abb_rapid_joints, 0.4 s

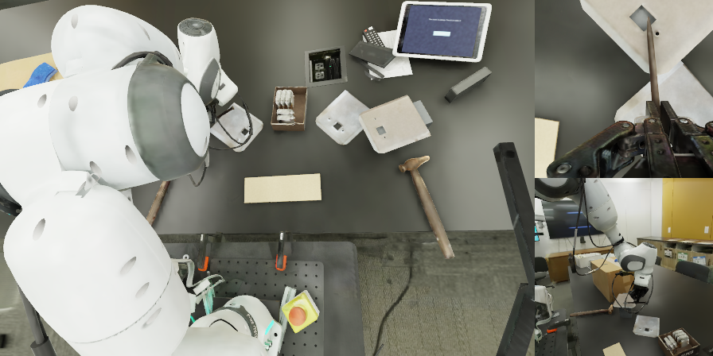R joints 1 37 9 -112 18 145 73, 577 147 171, -9 26 -96, 98 17 -5, 10. Camera 147 -203 954, 28 20 -94, 3 -98 -20
MoveAbsJ [0.8,37.3,9.3,-112.0,17.8,144.7,73.4], vmax, fine, tool0;
g_MoveTo 9.8;

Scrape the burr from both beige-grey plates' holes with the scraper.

MoveAbsJ [1.5,37.3,8.6,-111.8,17.5,144.5,75.0], vmax, fine, tool0;
g_MoveTo 0.0;
